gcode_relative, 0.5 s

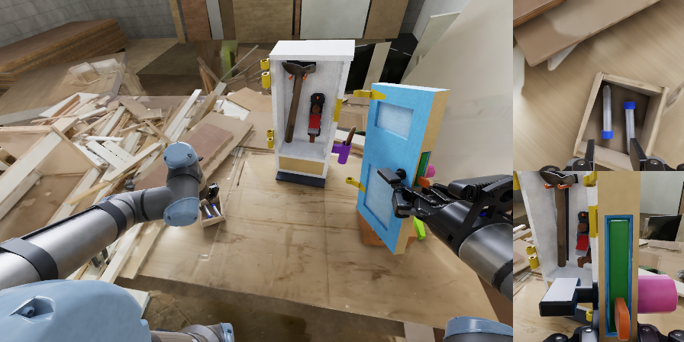R 394 -216 354, 90 26 -36, 27 -96 -2, 25. L 447 333 100, 15 14 -98, 67 -74 0, 35. Camera 73 6 734, 65 19 -74, 17 -98 -10

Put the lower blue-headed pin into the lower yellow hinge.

T1 G91 G1 X40.4 Y52.6 Z-18.0 A2.3 B-6.4 C6.8 S0.0
T2 G91 G1 X0.0 Y0.0 Z0.0 A0.0 B0.0 C0.0 S35.5
